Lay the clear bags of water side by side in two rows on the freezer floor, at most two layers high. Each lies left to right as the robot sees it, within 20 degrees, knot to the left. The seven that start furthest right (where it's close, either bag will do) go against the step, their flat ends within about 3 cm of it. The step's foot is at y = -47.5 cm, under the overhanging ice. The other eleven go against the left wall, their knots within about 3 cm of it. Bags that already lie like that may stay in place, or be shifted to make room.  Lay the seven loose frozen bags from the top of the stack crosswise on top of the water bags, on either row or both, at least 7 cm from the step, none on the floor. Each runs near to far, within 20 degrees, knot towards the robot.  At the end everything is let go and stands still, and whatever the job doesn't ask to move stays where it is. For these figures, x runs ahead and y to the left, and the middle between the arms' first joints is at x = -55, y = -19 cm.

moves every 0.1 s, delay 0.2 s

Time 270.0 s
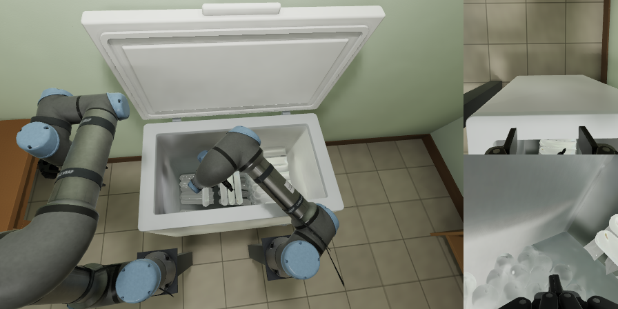C567 R523833325557569455467569564000 L391699305500600500489500599064

R573436470518518473500
R565443472516515476500
R556451475514512480500
R545461479511510484500
R533472485508507488500
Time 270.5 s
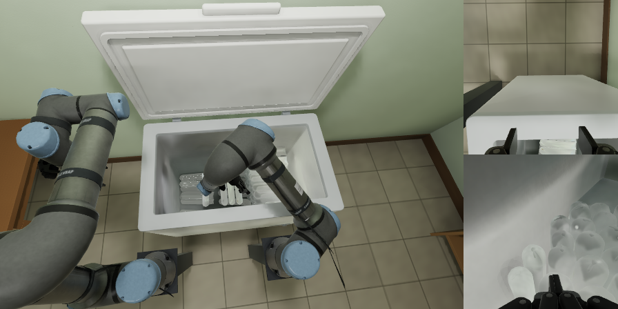C567 R543815317566560455498561579000 L391699305500600500489500599064

R521482490505504492500
R512490495503502495500
R506495497
R503497499
R502498500
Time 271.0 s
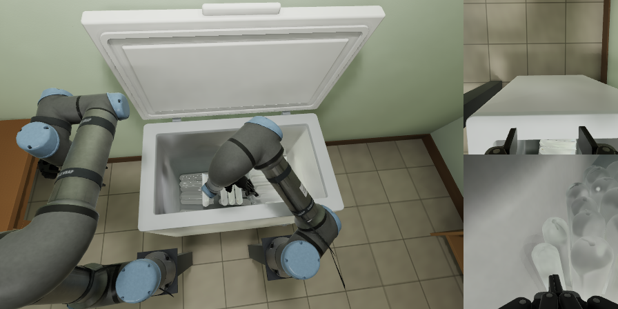C567 R553807312570556455510554583000 L391699305500600500489500599064

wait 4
R503501501501501500500
R513501503505505498500
R527502506511510496500
R545502509519516493500
R563501510526522489500
